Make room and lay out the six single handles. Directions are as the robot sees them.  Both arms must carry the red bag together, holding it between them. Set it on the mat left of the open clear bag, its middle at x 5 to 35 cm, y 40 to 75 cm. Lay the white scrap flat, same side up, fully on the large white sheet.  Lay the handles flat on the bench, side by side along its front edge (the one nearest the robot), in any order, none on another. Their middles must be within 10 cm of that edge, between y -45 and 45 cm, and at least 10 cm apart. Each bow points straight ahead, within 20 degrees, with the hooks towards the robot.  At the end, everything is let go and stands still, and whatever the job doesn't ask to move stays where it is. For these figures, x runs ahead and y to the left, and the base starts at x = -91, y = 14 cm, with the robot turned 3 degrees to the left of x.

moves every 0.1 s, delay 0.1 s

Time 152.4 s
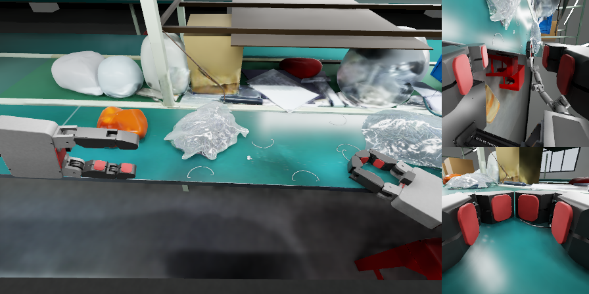C546 R617644375432502573573501568001e658606246 L435615350593532517532405499106e335594265 E500546

R496487493
R494487488
R492488485
R495493490
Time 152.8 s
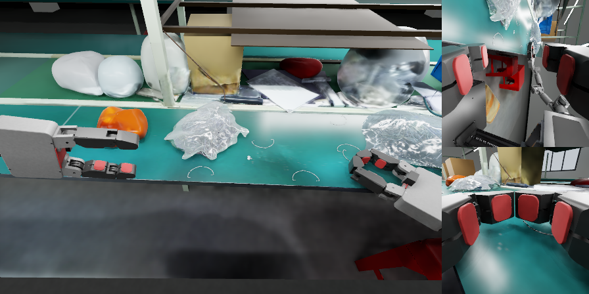C546 R613639370432503573573501568001e660605239 L435615350593532517532405499106e335594265 E500546

R499498497
hold
hold
hold
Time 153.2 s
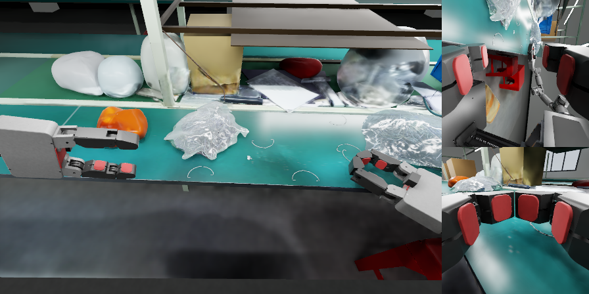C546 R613639369432503573573501568001e661604237 L435615350593532517532405499106e335594265 E500546

R501498501503497494540
R502496503506494489540
R503493506511491482540
R503491507514489476540
R503489508516487474540
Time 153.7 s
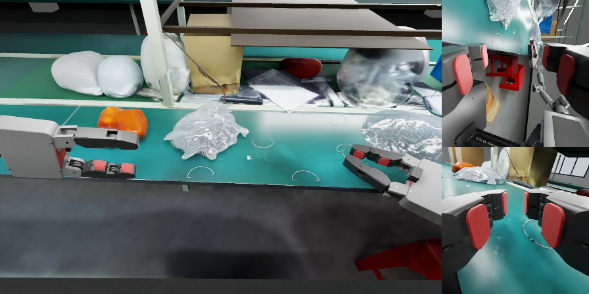C546 R614637371425511566562475575080e663599246 L435615350593532517532405499106e335594265 E500546

R504490508515487474528
R503490507515487474516
R504490507516487474505
R503491507516487474500
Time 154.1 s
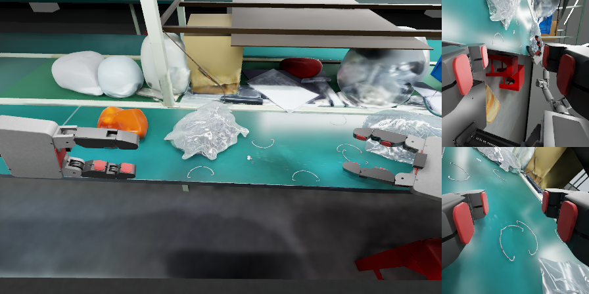C546 R614633374421527555530440574106e664591258 L435615350593532517532405499106e335594265 E500546

R503491508515488474500
R504491508515488474500
R504491507515487474500
R504492507515487474500e499491509
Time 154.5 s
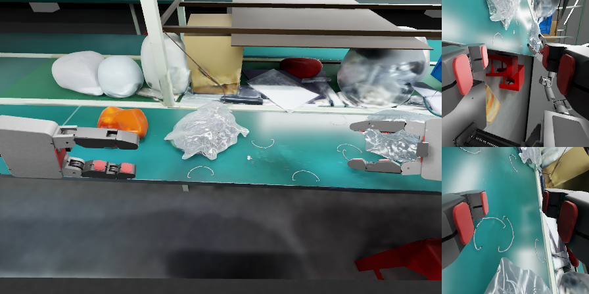C546 R616630377426546549491421561106e665583264 L435615350593532517532405499106e335594265 E500546

R504492507515488475500e499494506
R504495507515488474500
R502497505515487474500
R503508505510492483500
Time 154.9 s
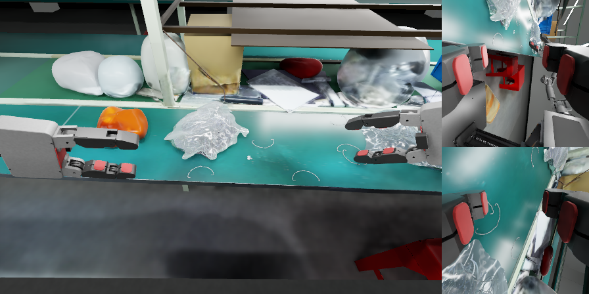C546 R617628379437562548451421538106e665581266 L435615350593532517532405499106e335594265 E500546

R504520505505496492500
R502518502502499497500e496512500
R500511499e496511501
R500506500
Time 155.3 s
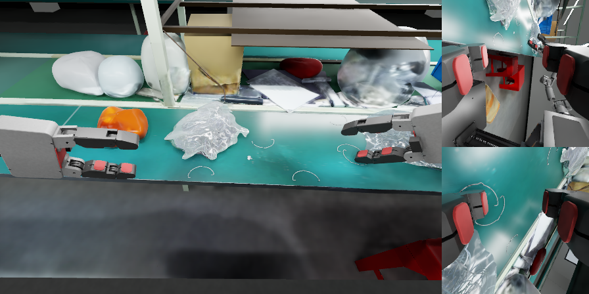C546 R618633381441564549445423533106e665583265 L435615350593532517532405499106e335594265 E500546

R500503501
hold
hold
hold
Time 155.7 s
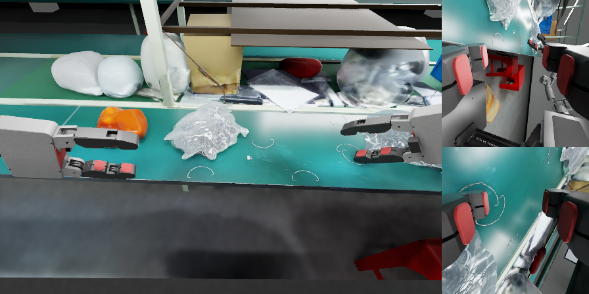C546 R618633381441563549445423533106e665584264 L435615350593532517532405499106e335594265 E500546

hold
R499500499
hold
R498500496
R496499494
R494499489499502500500
R491500485499504500500
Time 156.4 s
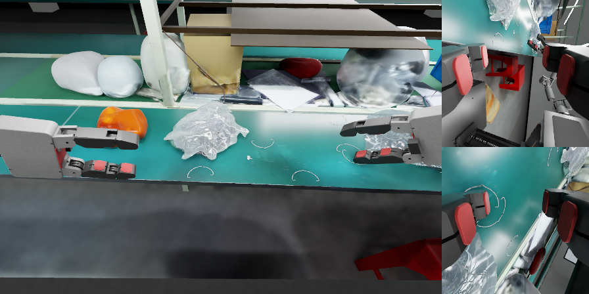C546 R616633379441564550445423533106e666585261 L434615350593532517532405499106e335594265 E500546

R490501483500504500500
R490501484500504500500e506507475
R489502485499504500500e505506476
R488502486500505500500
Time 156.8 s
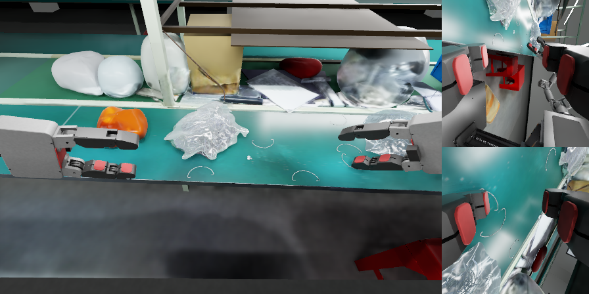C546 R612633373444564553447423536106e669587250 L435615350593532517532405499106e335594265 E500546

R486501487500505500500
R486502488499505500500
R486501490500505500500
R487501491500505500500
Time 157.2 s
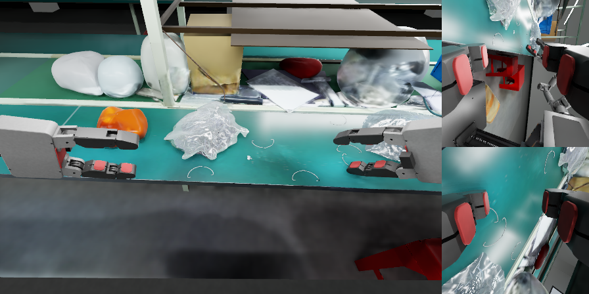C546 R605633368448563557450423540106e671586243 L435615350593532517532405499106e335594265 E500546

R494493495500503500500
R501484500
R503483502
R503484502
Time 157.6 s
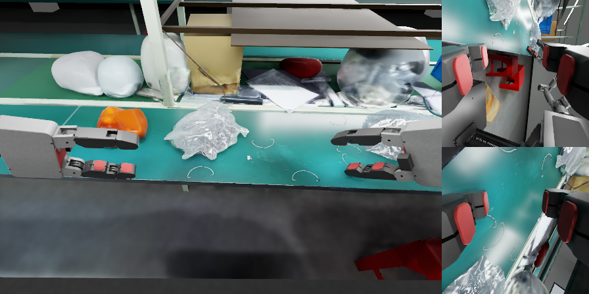C546 R604629367449564558451423541106e672585240 L435615350593532517532405499106e335594265 E500546

R501491501
R500497500
hold
hold
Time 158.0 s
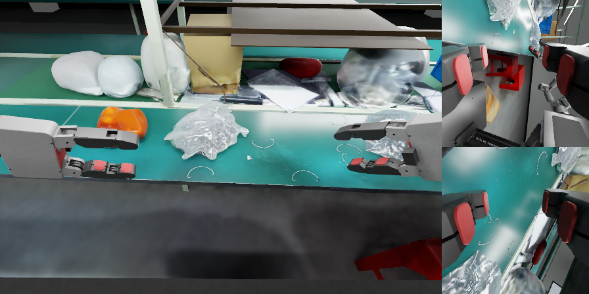C546 R604627367449563558451423541106e672584242 L435615350593532517532405499106e335594265 E500546

R502499506500505500500
R504498512499510501500
R508498524499520502500
R511497534499529503500
R509496529500531504500
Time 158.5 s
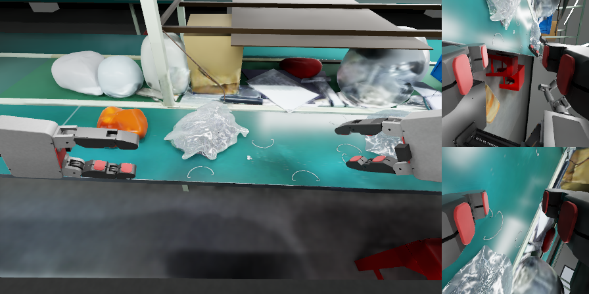C546 R608627376466564569468423556106e670585245 L435615350593532517532405499106e335594265 E500546

R507496521501531503500
R506497517500531503500e469529554
R506495518500531503500e454531569
R504496516500531504500
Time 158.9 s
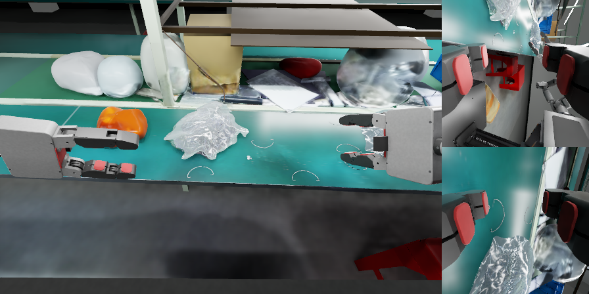C546 R612627383497564577500423564106e659593262 L434615350593532517532405499106e334594265 E500546

R501498513500531504500
R500511510500519502500e447525534
R500521508500506500500e468533500
R501520503
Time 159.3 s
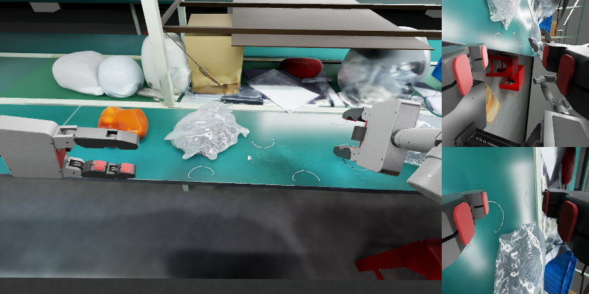C546 R611631388515565575520424562106e642600280 L434615350593532517532405499106e334594265 E500546

R500510501
R500500500
R500500500
hold
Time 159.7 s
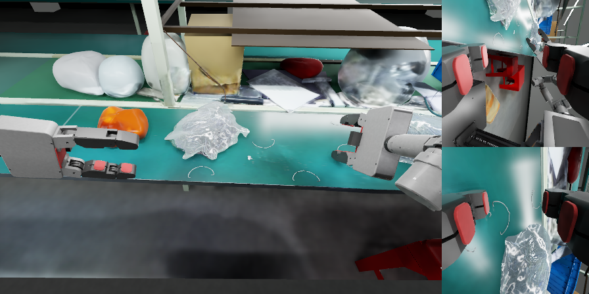C546 R612634388516565574521424562106e639605278 L434615350593532517532405499106e334594265 E500546

R500499500
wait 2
R500501500
hold
R500501500e486512498
Re482517497
R499502500
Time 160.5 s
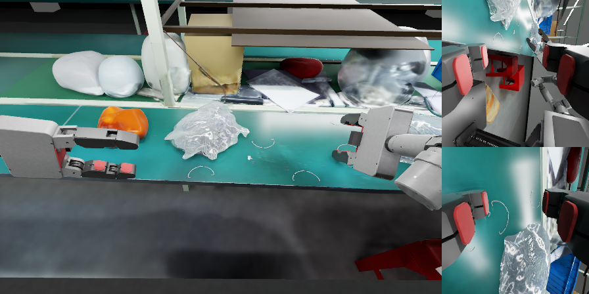C546 R611633388516565575520424562106e637607278 L434615350593532517532405499106e334594265 E500546

R499502500
Re488509498
hold
R500500500
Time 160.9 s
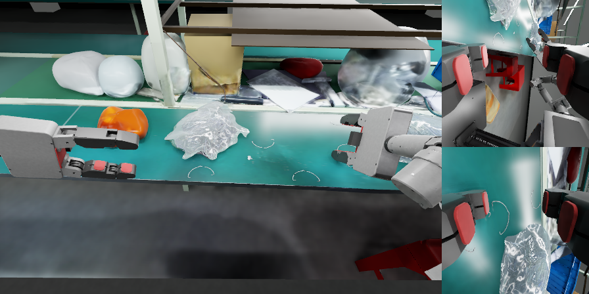C546 R611634388516564575520424561106e634610277 L434615350593532517532405499106e334594265 E500546

hold
hold
hold
Re504497500
